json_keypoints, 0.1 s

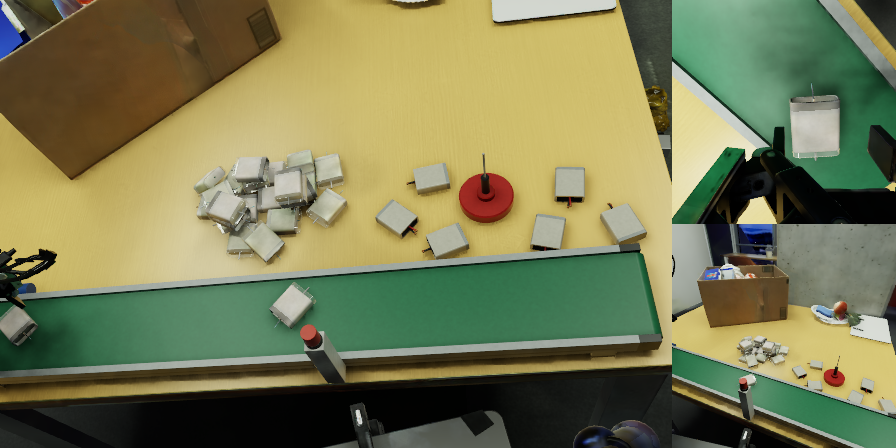R 539 422 88, 1 0 -100, -66 75 0, 64. Camera 109 -225 871, 53 16 -84, -6 -97 -22
{"arm": {"points": [538.7, 421.7, 207.7, 566.9, 390.5, 87.8, 512.0, 453.5, 87.7]}}

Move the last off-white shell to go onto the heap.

{"arm": {"points": [542.6, 422.9, 207.7, 570.3, 390.2, 87.9, 515.0, 453.9, 87.5]}}
